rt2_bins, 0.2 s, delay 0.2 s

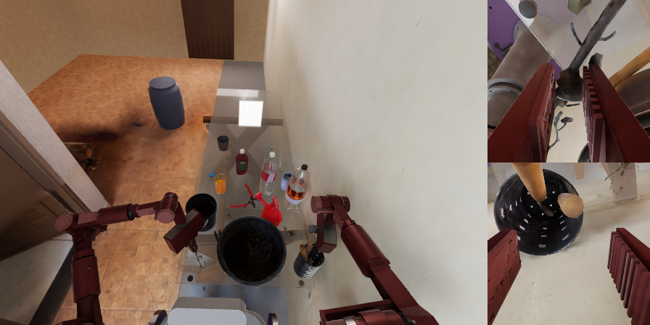R 360 -381 296, 9 -2 -100, 98 -18 9, 45. L 345 139 194, -21 -18 -96, 83 -55 -8, 13. Camera -41 -58 1160, 68 -1 -73, 2 -100 3

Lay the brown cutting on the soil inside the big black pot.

0 128 128 128 128 128 128 131 133 63 131 122 128 132 228
